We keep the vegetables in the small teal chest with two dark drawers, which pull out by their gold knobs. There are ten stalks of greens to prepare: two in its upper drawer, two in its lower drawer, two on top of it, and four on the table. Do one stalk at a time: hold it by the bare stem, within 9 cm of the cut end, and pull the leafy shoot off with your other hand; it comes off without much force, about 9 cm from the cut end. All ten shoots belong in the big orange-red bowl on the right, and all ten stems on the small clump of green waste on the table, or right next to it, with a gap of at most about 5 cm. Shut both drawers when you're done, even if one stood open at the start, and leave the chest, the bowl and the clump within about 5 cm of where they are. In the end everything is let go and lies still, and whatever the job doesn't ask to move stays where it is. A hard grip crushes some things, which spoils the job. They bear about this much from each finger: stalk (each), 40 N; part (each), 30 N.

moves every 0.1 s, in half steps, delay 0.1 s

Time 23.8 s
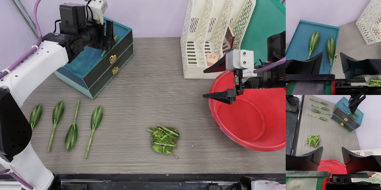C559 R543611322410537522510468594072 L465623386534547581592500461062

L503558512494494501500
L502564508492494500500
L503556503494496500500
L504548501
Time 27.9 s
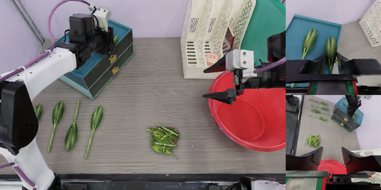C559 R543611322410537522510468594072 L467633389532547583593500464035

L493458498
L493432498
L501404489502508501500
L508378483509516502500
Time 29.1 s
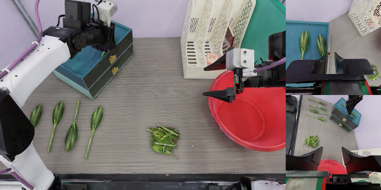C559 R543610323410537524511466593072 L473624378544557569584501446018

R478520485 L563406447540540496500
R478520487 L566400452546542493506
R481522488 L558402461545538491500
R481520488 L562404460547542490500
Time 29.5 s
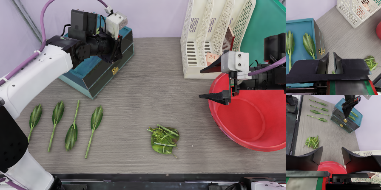C559 R540611322410537524511466593072 L480627367555558560573502432012

R481520488 L566402459548544488500
R483520488 L561404464548540488500
R483520488 L566404459548542488500
R483520490 L568404458548542488500
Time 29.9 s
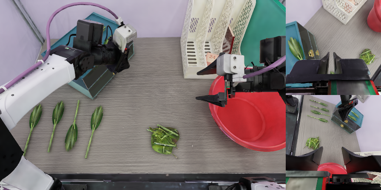C559 R538612321410537524511466593072 L489630356565557550558505419011

R483520490 L561406464546538486500
R483520490 L563410457546542486500
R483518490 L567412454546544484500
R483518490 L560412460544540485500
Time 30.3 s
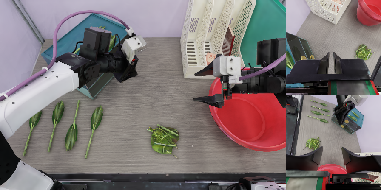C559 R536613320410537524511466594072 L496631347573556540542509410011

R483520490 L565414457543542483500
R483520490 L568416452543542483500
R485520489 L562418458543538483500
R485518489 L566418452541540482500
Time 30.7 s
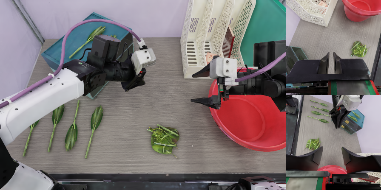C559 R535614320410537523511466594072 L503633339578555529527512405011

R485518489 L565418455543542481500
R485518491 L553414472540534480500
R485518489 L550418471538532478500
R485518491 L547418476536530479500
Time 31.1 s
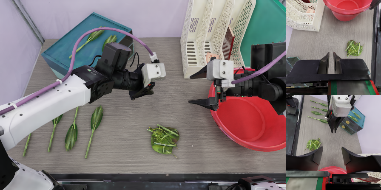C559 R533614319410537523511467594072 L510634330582555517509517402011

R487518491 L544422479534526479500
R487518491 L544420479532526480500
R489518490 L539424484530522480500
R489518490 L536426487528520479500
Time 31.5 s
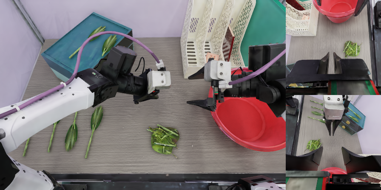C559 R532615319410537523511467594072 L514634325584554511500521402011

R490518492 L532428490526518479500
R490516492 L531430492526516479500
R490518492 L531432492526516481500
R489518490 L531432492524516482500
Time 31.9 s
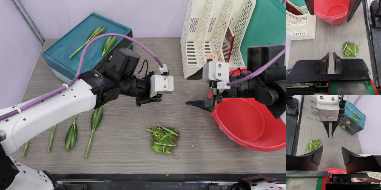C559 R531615318410537524511467594072 L516634323584553508495522403011

R489518490 L531434492524516482500
R492516492 L528434497522514480500
R492514492 L523434502522512480500
R494514493 L522434507520510481500
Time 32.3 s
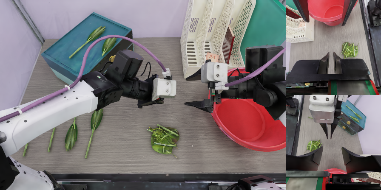C559 R531615318410537524511467594072 L518634321584553505491524403011

R494516491 L520434507520508481500
R496514493 L520434507520508481500
R497508497 L521434509520508481500
L519436510520506481500
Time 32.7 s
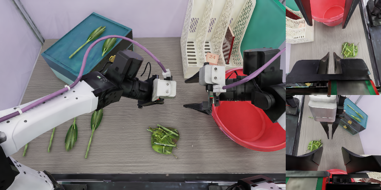C559 R530617317410538523511468594072 L518633320585553504489525404011

L519438510518504481500
L515444511515502484500
L510456508512500489500
L505474505507500494500
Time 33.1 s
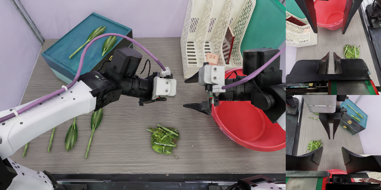C559 R530617317410537523511468594072 L520628321588547505489531406011

L500496502
L498510500
L496514501
L496512501
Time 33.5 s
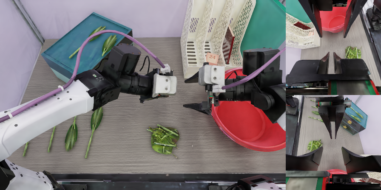C559 R530617317410537523511468594072 L521624322590544506490534407011

L496512501
L496512501
L496512501
L496512499
L498512500
L498512500
L498510500
L498508500
L498508500
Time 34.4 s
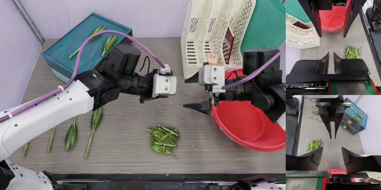C559 R530617317410537523511468594072 L521625321589545506489534406011

L499506502
L500506502
L481506523498492500500
L464504546496484499500
L449500567493472496500
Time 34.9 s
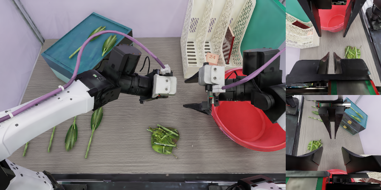C559 R530617317410537523511468594072 L520625322589545506490533406011

L438500580488460493500
L452500562490466492500
L453498559490462492540
L452492562489458490540
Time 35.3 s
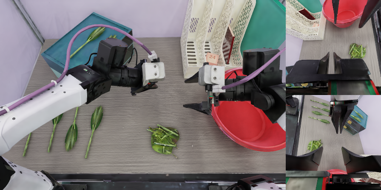C559 R530617317410537523511468594072 L512626333587545519506529404022

L456488556491462490540
L448488565491458490529
L445488568491456488524
L453488557493462489512
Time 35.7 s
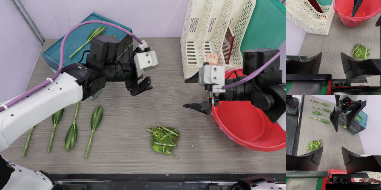C559 R530617317410537523511468594072 L505626341584544532524523406077

L448488565493458489500
L445490569493454489500
L455490559493460489500
L449490568493456489500
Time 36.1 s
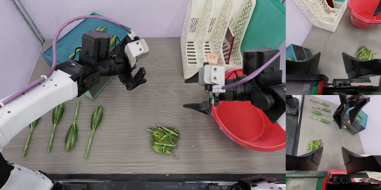C559 R530617317410537523511468594072 L499625348578544544540519410078

L445490576493454487500
L455486567495460489500
L449478577497456488500
L448468581499454486500
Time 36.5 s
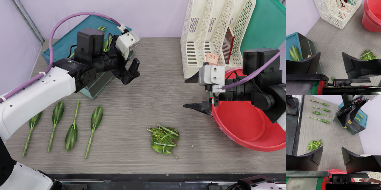C559 R530617317410537523511468594072 L491628356570546555556512418078

L456466571501460487500
L447472577499456488500
L443476578497454488500
L440476583495452487500
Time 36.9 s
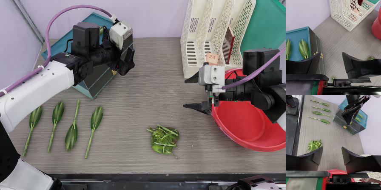C559 R530617317410537523511468594072 L484626366559546567572508431078

L436478580493450487500
L439482569493454489500
L445486559494458491500
L461488541496468493500
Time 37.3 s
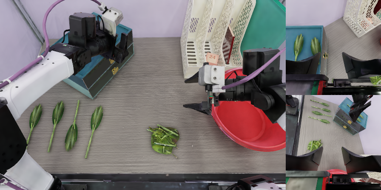C559 R530617317410537523511468594072 L477625377546546576584503447078

L464490536496472493500
L465490534496474493500
L467486533499476494500
L467486531499478494500
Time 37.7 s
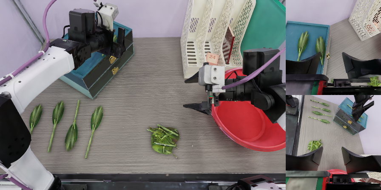C559 R530617317410537523511468594072 L474625380540548578589500454078

L470488528499480496500
L472486528501482496500
L475486525501484496500
L475488523501484496500
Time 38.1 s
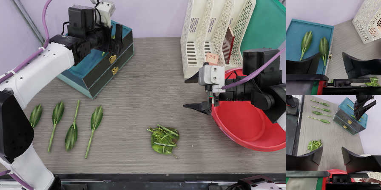C559 R530617317410537523511468594072 L472625383536549579591499460078

L475486523501482496500
L475486525501482496500
L476486520501484496500
L480486517503488495500
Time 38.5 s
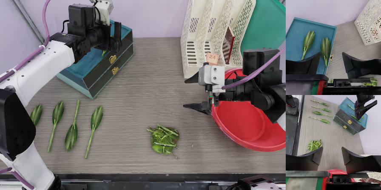C559 R530617317410537523511468594072 L470625385532550580593498464078

L483486513503490497500
L484486512503492497500
L486486512503492497500
L488486511503492497500
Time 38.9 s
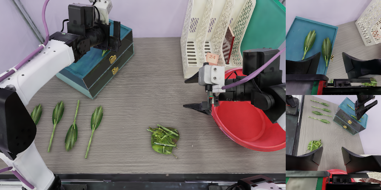C559 R530617317410537523511468594072 L469625385531551580594497465078

L488486511505494497500
L492490508503496497500
L497494505
L501494504
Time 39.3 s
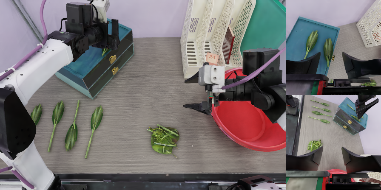C559 R530617317410537523511468594072 L468624386529550582595497468078

L503494503
L503494503
L503494503
L502496501
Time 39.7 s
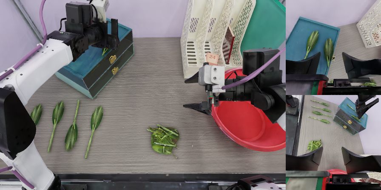C559 R530617317410537523511468594072 L467624387529549582595496469078

L502496501
hold
hold
hold
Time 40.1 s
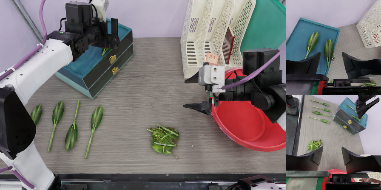C559 R530617317410537523511468594072 L468623387529549582595496469078

L503512503
L504522509
L505532511500502502500
L505542511499504502500
L503546505
L500544502
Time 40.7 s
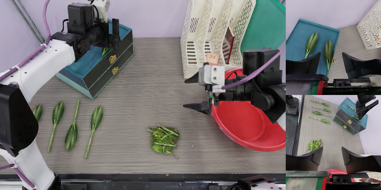C559 R530617317410537523511468594072 L468626390529547583595496469078

L500542498
L499542496495504503500
L499544496495504503500
L499544494495504503500
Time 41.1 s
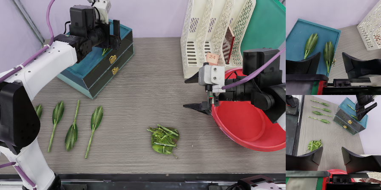C559 R530617317410537523511468594072 L469627391530546584595496468078

L499548494495504503500
L499548494495504503500
L498542492495504503500
L496538493495504503494
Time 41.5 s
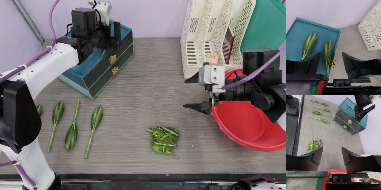C559 R530617317410537523511468594072 L469630391530546584595496468078

L496534491495504503494
L496532491495502503488
L497532488493502504488
L497534488493502504488
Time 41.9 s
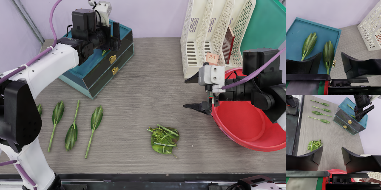C559 R530617317410537523511468594072 L469630391530545584595496468067

L498528490493502504488
L498520492495502503488
L499510496496502501488
L499508496496502501488
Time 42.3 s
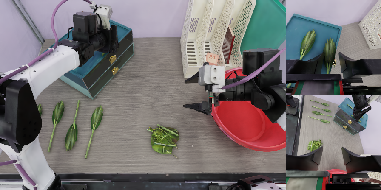C559 R530617317410537523511468594072 L468633391530547583595497468050

L503508495496502499488
L507508494496502499488
L509508494498502499488
L507506494498502499488
